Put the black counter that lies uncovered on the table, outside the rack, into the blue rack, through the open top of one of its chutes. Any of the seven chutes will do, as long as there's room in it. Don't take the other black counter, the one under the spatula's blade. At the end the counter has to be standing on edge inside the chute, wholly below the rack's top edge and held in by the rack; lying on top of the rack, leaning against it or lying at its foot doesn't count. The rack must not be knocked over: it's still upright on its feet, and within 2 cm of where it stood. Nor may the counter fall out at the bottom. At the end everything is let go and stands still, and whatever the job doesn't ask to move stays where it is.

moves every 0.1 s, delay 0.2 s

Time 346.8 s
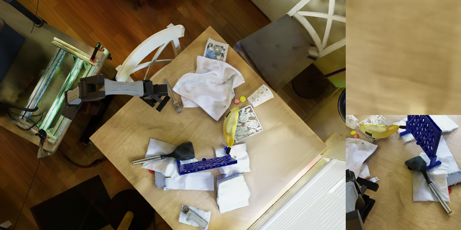C587 R465867297503600499440500420040

R499504499498500500490
R499504499498501500490
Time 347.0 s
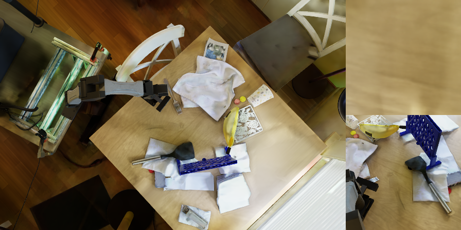C587 R465867297503600499440501420035

R499504499498500500490
R499504499498500500495
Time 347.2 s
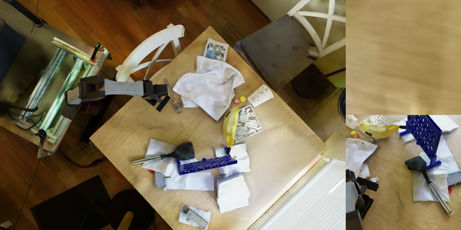C587 R465867297503600499439501420029

R499504499498500500495
R499504498498500500495
